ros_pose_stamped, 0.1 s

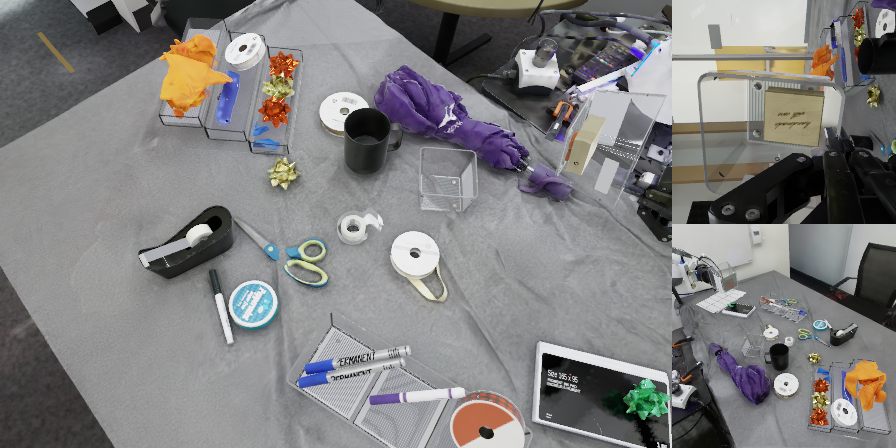R 435 50 287, 23 -96 -12, -2 12 -99, 3. Camera 902 52 777, -31 -34 -89, -74 67 0
pose: {position: {x: 0.4354, y: 0.0497, z: 0.2871}, orientation: {x: -0.084, y: 0.744, z: -0.657, w: 0.083}}
gripper: {position: 0.0028}

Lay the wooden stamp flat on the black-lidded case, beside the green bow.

pose: {position: {x: 0.4463, y: 0.0523, z: 0.3046}, orientation: {x: -0.054, y: 0.646, z: -0.759, w: 0.063}}
gripper: {position: 0.0000}
